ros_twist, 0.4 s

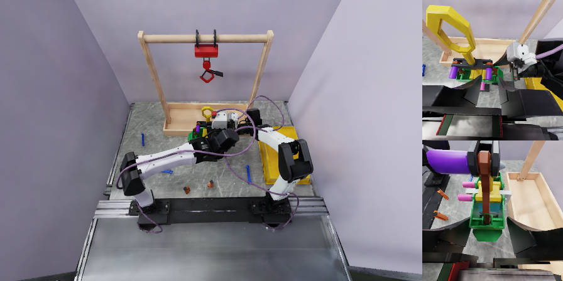R 339 -64 174, 5 97 -25, 100 -4 4, 86. L 287 -39 293, 95 -6 -31, -5 -100 6, 42. Camera -184 0 968, 53 -1 -85, -1 -100 0

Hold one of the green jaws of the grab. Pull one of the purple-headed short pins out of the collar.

right_twist: {linear: {x: -0.001, y: 0.001, z: -0.003}, angular: {x: 0.00, y: 0.00, z: -0.01}}
right_gripper: {position: 0.086}
left_twist: {linear: {x: 0.011, y: 0.000, z: 0.001}, angular: {x: 0.00, y: 0.01, z: 0.01}}
left_gripper: {position: 0.036}
